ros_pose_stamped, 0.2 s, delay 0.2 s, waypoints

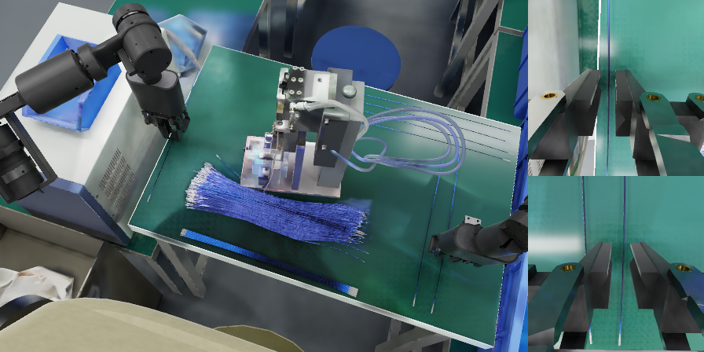R 421 -296 39, 21 -1 -98, 1 -100 1, 16. L 507 321 23, -1 -1 -100, 7 -100 1, 12. Camera 69 -40 938, 40 13 -91, 32 -95 0
right_pose: {position: {x: 0.4213, y: -0.2964, z: 0.0385}, orientation: {x: 0.994, y: 0.004, z: 0.105, w: 0.004}}
right_gripper: {position: 0.0156}
left_pose: {position: {x: 0.5066, y: 0.3211, z: 0.0232}, orientation: {x: 0.999, y: 0.035, z: -0.004, w: 0.007}}
left_gripper: {position: 0.0122}

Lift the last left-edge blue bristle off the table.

right_pose: {position: {x: 0.4209, y: -0.2994, z: 0.0369}, orientation: {x: 0.995, y: 0.006, z: 0.104, w: 0.004}}
right_gripper: {position: 0.0180}
left_pose: {position: {x: 0.5066, y: 0.3211, z: 0.0210}, orientation: {x: 0.999, y: 0.032, z: -0.005, w: 0.006}}
left_gripper: {position: 0.0118}
